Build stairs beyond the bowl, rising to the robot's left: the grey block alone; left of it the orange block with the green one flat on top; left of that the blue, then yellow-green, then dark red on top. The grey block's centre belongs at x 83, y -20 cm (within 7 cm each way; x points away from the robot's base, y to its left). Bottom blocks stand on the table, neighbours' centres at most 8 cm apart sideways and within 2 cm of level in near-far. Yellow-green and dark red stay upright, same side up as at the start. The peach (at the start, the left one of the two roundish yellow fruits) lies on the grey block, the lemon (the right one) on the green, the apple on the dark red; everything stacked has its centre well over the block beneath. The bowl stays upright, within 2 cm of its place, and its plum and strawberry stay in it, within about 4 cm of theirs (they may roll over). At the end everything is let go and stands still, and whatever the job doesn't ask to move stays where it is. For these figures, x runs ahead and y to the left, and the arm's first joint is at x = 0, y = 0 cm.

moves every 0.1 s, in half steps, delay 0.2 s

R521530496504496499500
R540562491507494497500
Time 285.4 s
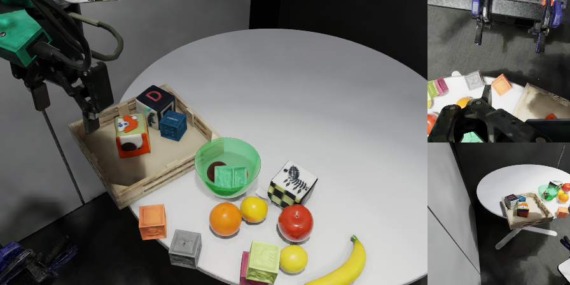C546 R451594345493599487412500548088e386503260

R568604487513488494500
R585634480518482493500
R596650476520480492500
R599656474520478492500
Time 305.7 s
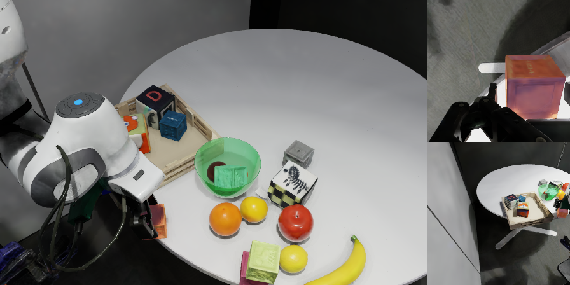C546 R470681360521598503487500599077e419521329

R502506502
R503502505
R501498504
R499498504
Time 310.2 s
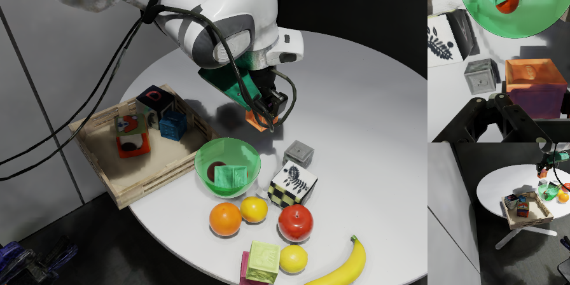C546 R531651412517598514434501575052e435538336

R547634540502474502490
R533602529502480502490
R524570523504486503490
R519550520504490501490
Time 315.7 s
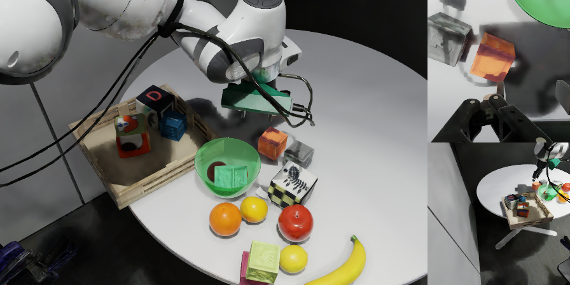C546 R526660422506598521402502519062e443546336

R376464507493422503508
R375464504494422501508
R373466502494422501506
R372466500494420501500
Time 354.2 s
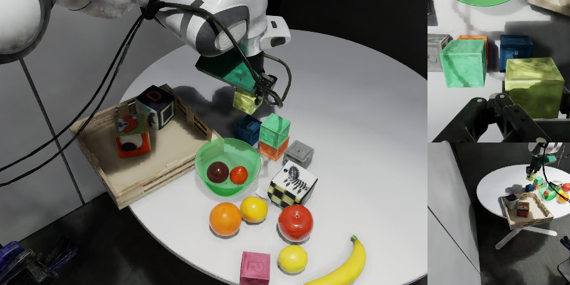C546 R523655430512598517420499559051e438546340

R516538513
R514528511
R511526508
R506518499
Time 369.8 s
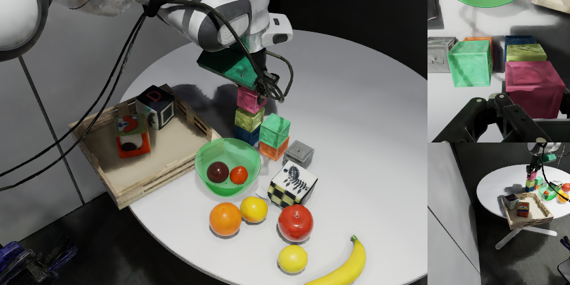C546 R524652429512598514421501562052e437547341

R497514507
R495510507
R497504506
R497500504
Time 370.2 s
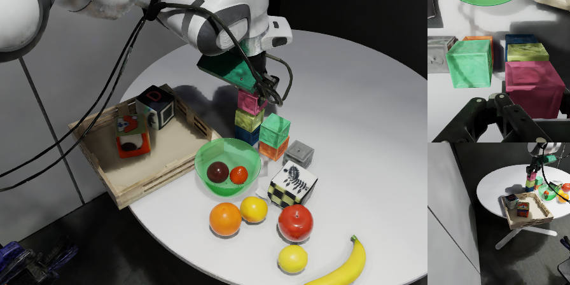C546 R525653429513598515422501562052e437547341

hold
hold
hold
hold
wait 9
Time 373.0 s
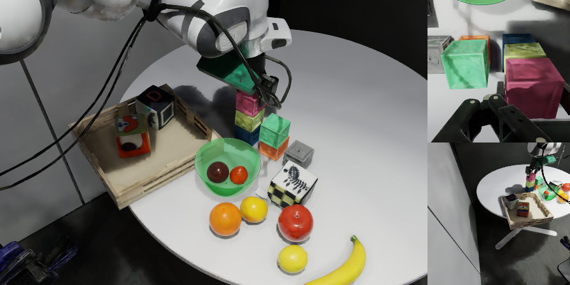C546 R524654430512598517421499562062e437547341

R500508500
R502508500
R502506500
R502504500
hold
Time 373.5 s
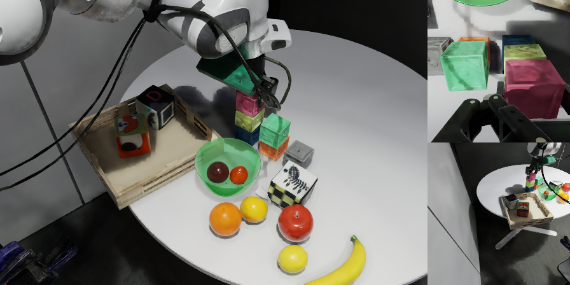C546 R524655430512598516421499562062e437548341

R495476495
R488452488
R486418479499480496500
R484386468500462490500
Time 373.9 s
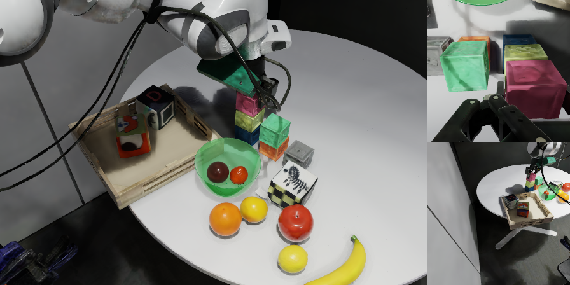C546 R524655430512598517422499562062e437547341

R481374441499444485500
R478376414499432484500
R475406385498426481500
R473436366499424482500
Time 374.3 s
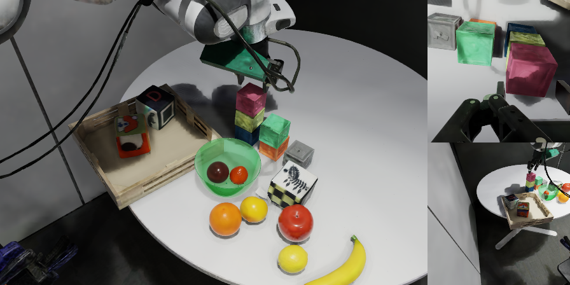C546 R525641429515597521411503546062e435539337

R473474352499424482500
R474498348499422482500
R473518352499422482518
R477526357501422482518
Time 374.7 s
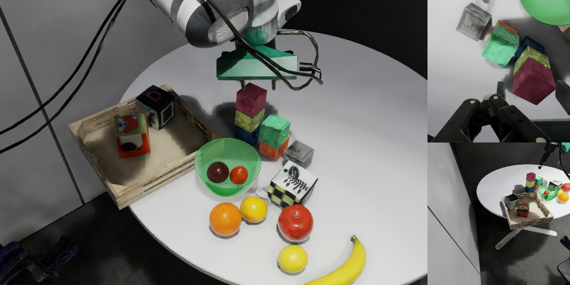C546 R526633413515595528401513509062e434525325

R477532363502422480515
R479534368502422480505
R480538372502424480500
R481542374504424480500
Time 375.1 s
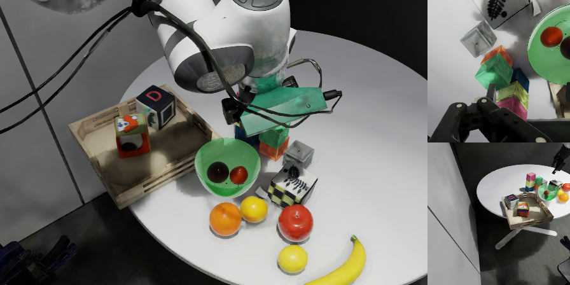C546 R526639392512593534407523469080e437519313

R482548381504424480500
R483556387504422478500
R491566407504424478500
R502578427504424478500
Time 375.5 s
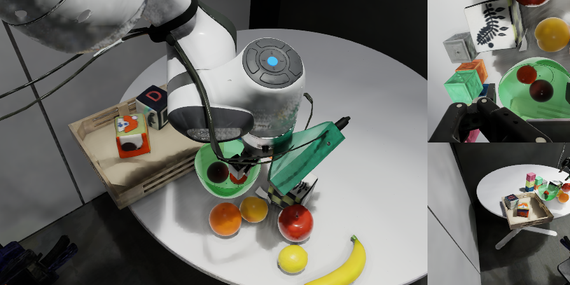C546 R525648373506592539429531437080e442517304

R507580463503436482500e579546438
R508578489503448486500
R504552501502466492500
R502526502503480494500
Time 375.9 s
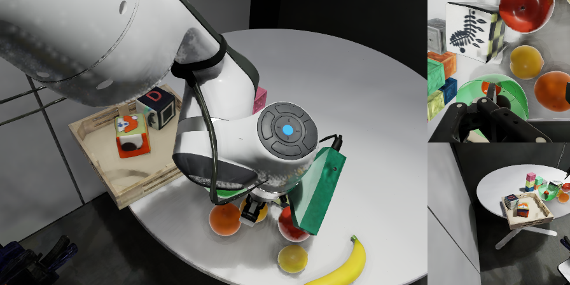C546 R524658361501591541459538417080e449520296

R503506505503488496500e523514466
R505496505503492496500e513508474
R504496501
hold
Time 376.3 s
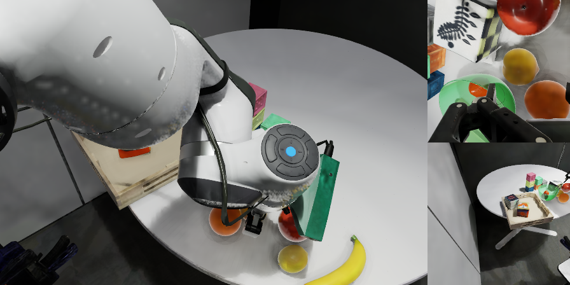C546 R524664361499591542470540413080e455524290

hold
hold
hold
hold
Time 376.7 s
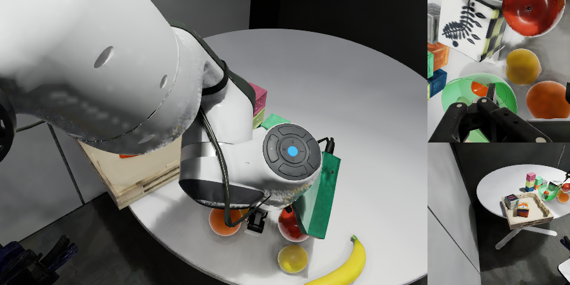C546 R524663361499590543471541413080e456524289

hold
hold
hold
hold
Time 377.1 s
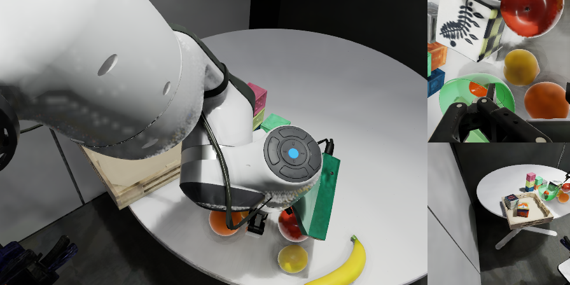C546 R524663361499590543472541413080e456525288

hold
hold
hold
R506520509493498503500
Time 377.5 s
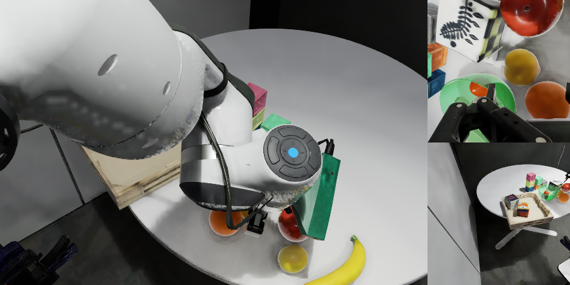C546 R524663361499590543471540413080e456525288

R513542519489494506500
R514556525491496506500
R512562531495496505500e546556513
R513564529497498506500e551562502
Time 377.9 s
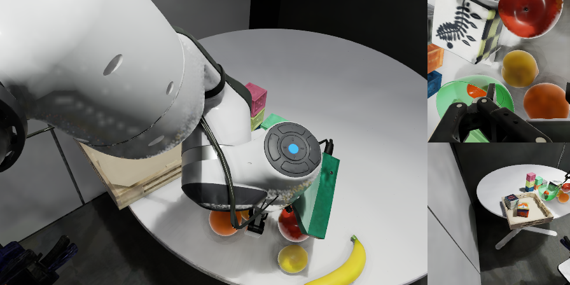C546 R524666361498592540471538412080e457526289

R517564526
R518558524
R517552526
R514546525e536552495
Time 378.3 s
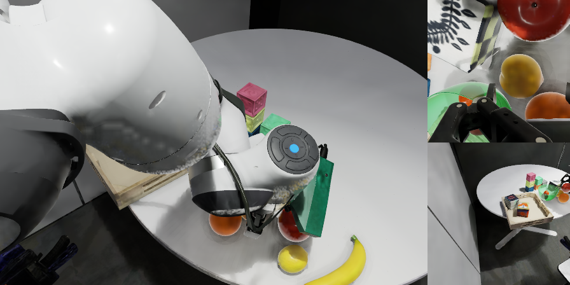C546 R524674364496593537472534410080e462533291

R512540525e532546494
R510530520
R511526516
R512522512
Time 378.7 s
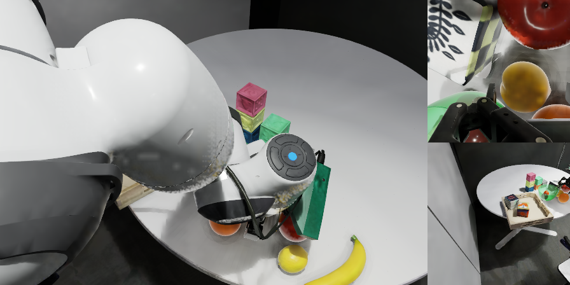C546 R524680367495593537472534410080e467538291

R510520512
R503512507
R497502504e507508487
Re505504487
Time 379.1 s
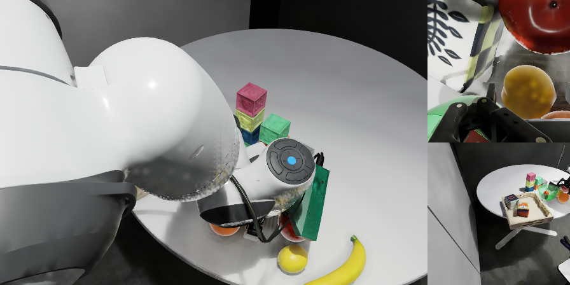C546 R525683369495592538471535411080e468541290

hold
R499504496
R497506495
R495506495
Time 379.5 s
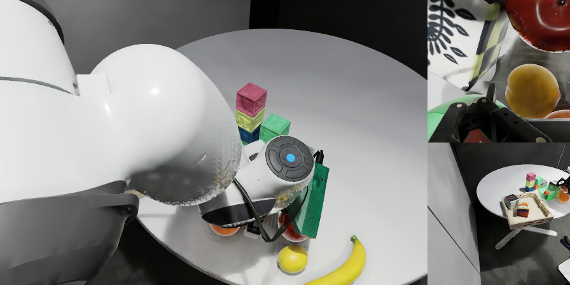C546 R525682369496592538471535411080e469542289

R494506497
R496504497
hold
hold
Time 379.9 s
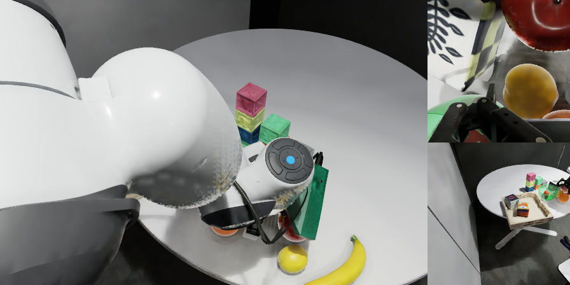C546 R524683369495592538471535411080e469542289

hold
hold
R500500500500498498460
R500500500500498500460
R500500500500498500460
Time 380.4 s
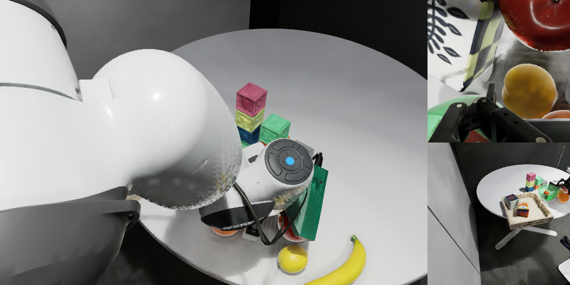C546 R524683369495592538471535411078e469542289

R500500498500500500460
R500500498500500500460
R500500498500500500460
R500500498500500500460
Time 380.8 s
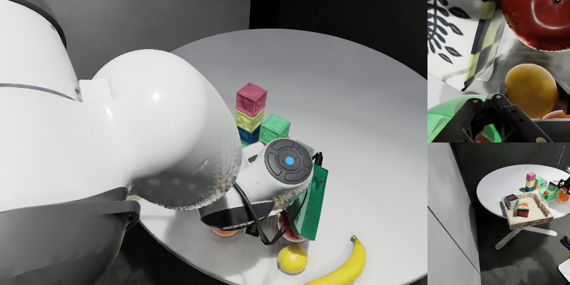C546 R524683369496592538471535411057e469542289

R500500498500500500460
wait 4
R496476491
R491450484
R494426478
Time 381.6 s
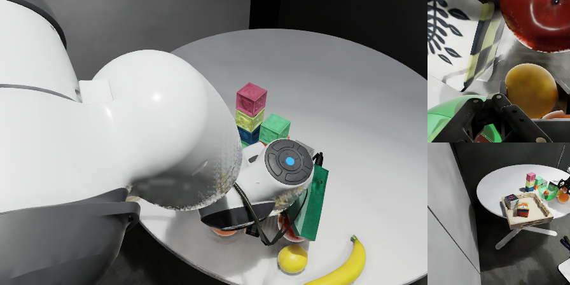C546 R524683369496592538471535411057e469542288

R497406471
R496394469498500502490
R493388470496504501490
R509374496495518503490
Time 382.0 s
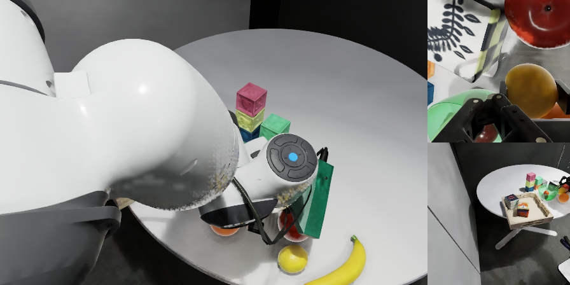C546 R526675367497592540471537412057e466537285

R524362521495530503490e432422515
R546378566497542506490e450452547
R564398602497548506490
R580436635497552506490
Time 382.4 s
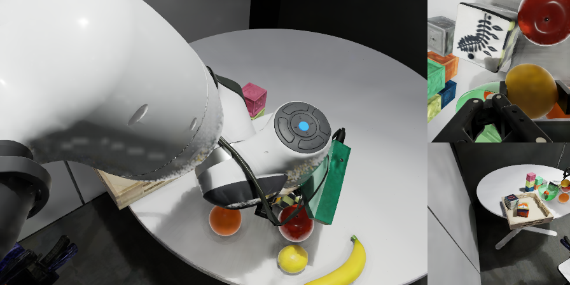C546 R530659367501592540463538415057e460529285

R590468656497554504490
R599504666497554504490
R608532669499554504490
R604570646499550504490
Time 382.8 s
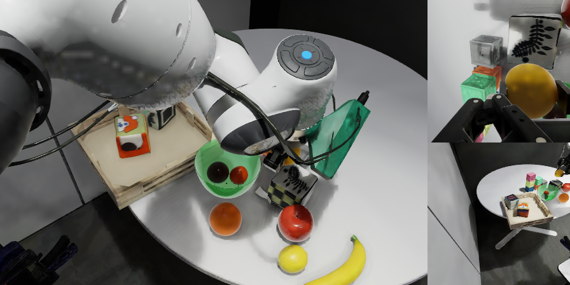C546 R540648384511592538443537427057e457528296

R598594625498548502490
R575598586498536502490
R553588555498524500490
R536560533498514500490
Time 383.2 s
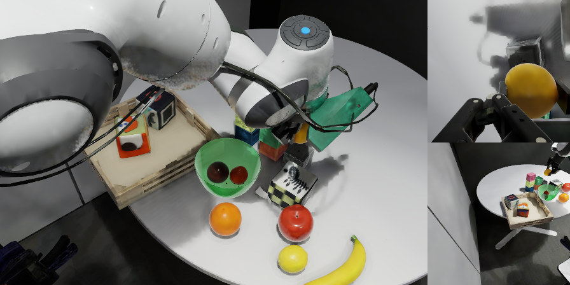C546 R551656403518592535426536443057e461542313

R530534522498508498490
R524516521499506496490
R518508522
R506500520
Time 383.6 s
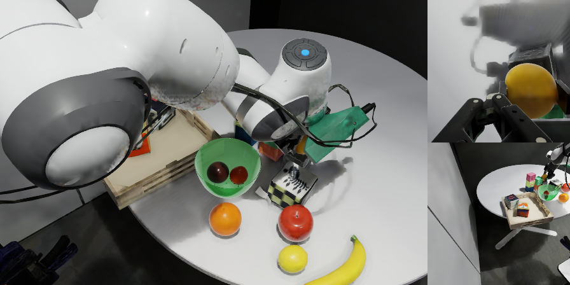C546 R554668406519592533422534448057e464554319

R497492516
R497490514
R498490512
R498490510
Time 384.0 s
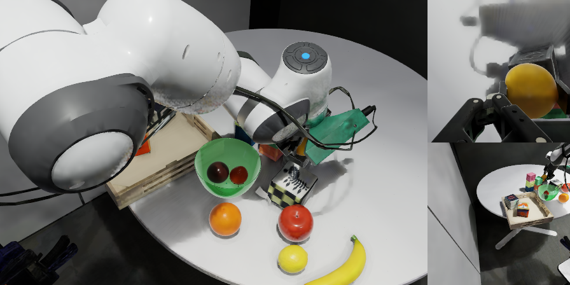C546 R555669407519592533421535449057e464555319

R498490510
R498492510
R498492508
R499492506
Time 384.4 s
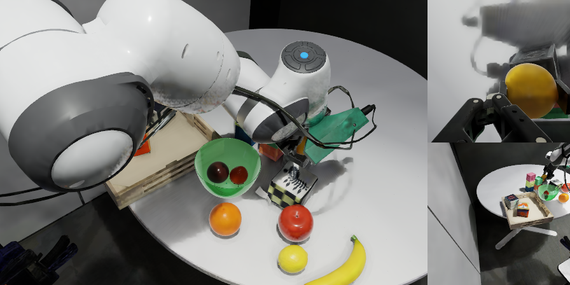C546 R555669407520592533421535449057e464555319

R500490502
R502492498
R503494496
R501498496
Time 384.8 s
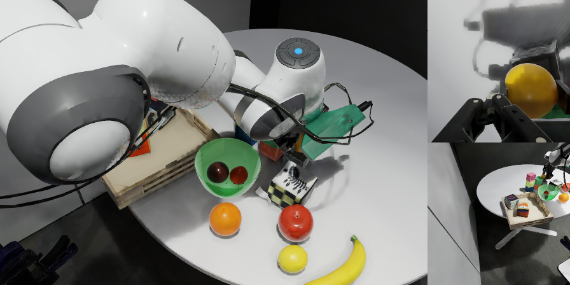C546 R555668409522592532421536450057e463555321

R496502497
R496504499
R496504499
R496504499
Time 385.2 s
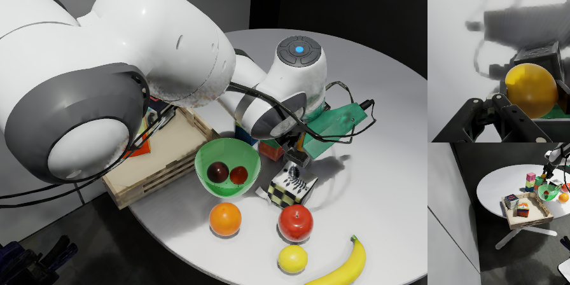C546 R555667408522592532421536450057e463554321

R496502499
R496502499
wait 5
R496504501
R492510500
R492512500
R493510503
R497506504502500500520
R499504504502500498520
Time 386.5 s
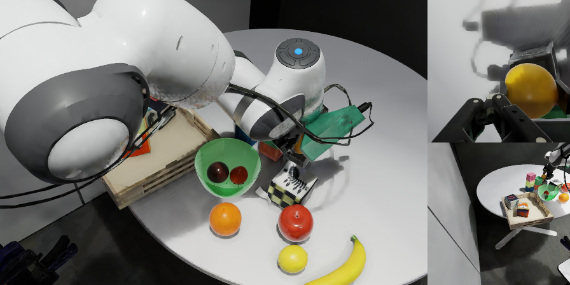C546 R554669408521593531421535449057e463554321

R501502504502500498520
R501502504502500498512
R501502504
R503502505
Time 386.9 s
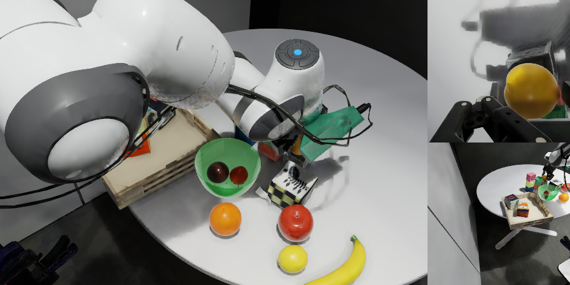C546 R553669408521593531421535449075e463554321

R504502503
R504502503
R504502501
R502502500
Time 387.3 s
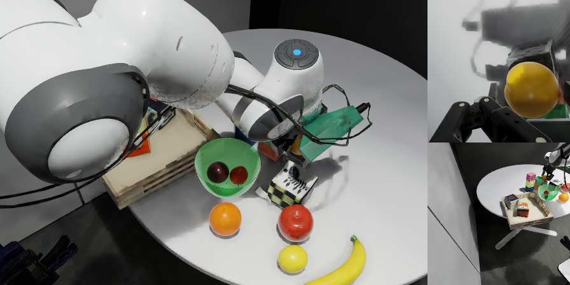C546 R553669408521592532421535449076e463554321

hold
hold
R492482488
R485460475
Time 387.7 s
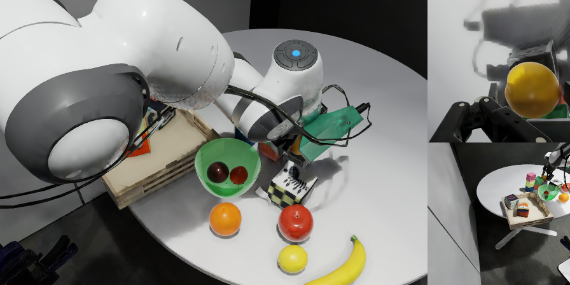C546 R553669408521592532421536450076e463554321

R475430448497506506500
R465404426494512511500
R459400384491522517500
R447406349487530524500
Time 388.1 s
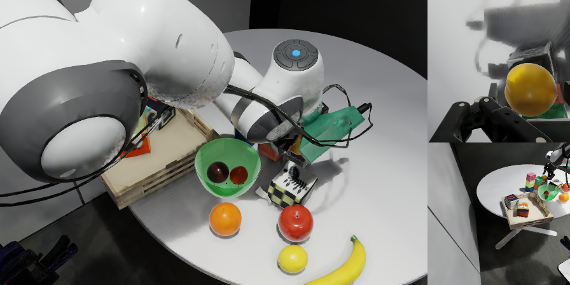C546 R554666406522592533421536451076e462551318

R445430322486534528500
R447450311484536530500
R448468307484538530500
R449478309486538530500
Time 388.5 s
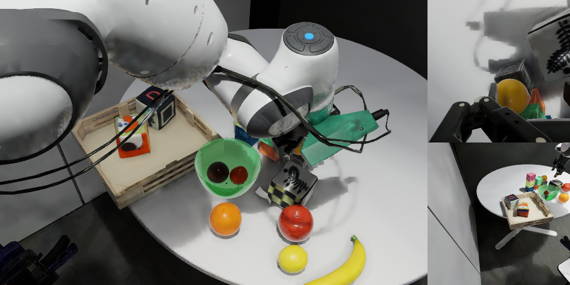C546 R551655387518595526412528461076e458536311

R447488309486538528500
R445492310488538528500
R453518332489538526500
R459540354491536525500
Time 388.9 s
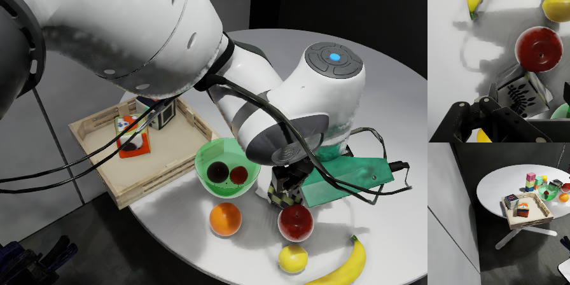C546 R547654359510598517404514476076e454527302

R471550407492528521500
R481552452495522517500
R490532490498516512500
R497512507500510508500
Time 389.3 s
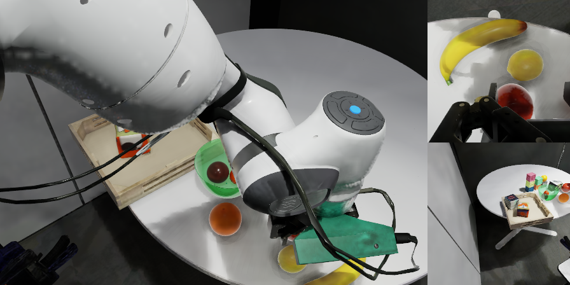C546 R543661337502599510400503491076e454525297

R504496511501506504500
R508488512502506502500
R508488512
R506488511
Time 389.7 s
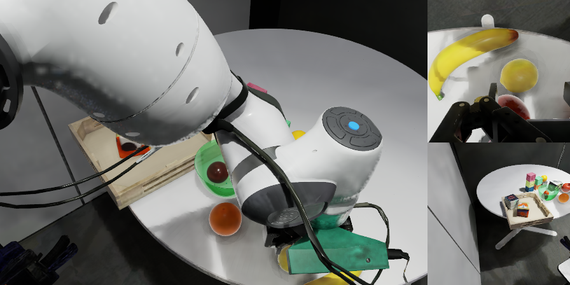C546 R541665335500600510400500494076e455526297

R506488509
R506488509
R505490507
R502494502
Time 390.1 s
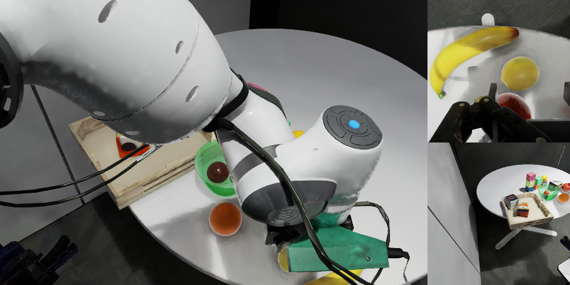C546 R542664336500599510400501496076e455526297

hold
hold
hold
hold
